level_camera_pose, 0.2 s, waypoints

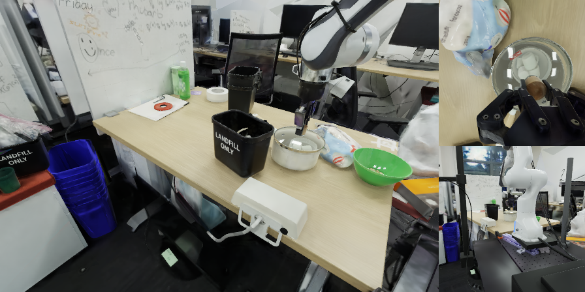R 285 336 632, 1 100 -3, -61 -2 -79, 36. Camera 459, 1 54 84, 100 -2 0
R571584408501600497439498421036

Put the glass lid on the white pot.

R571586409500600500439500421000
